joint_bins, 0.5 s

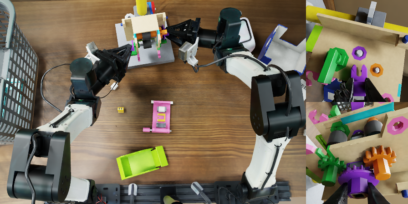R joints 9 124 77 29 -65 -92, 491 -19 181, 26 96 -13, 27 5 96, 23. L joints -7 95 38 44 31 -95, 430 113 189, 78 -60 -17, 25 4 97, 11. Camera 44 41 903, 29 0 -96, -2 -100 0

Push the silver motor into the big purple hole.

130 125 142 84 131 131 0 128 128 128 128 128 128 0
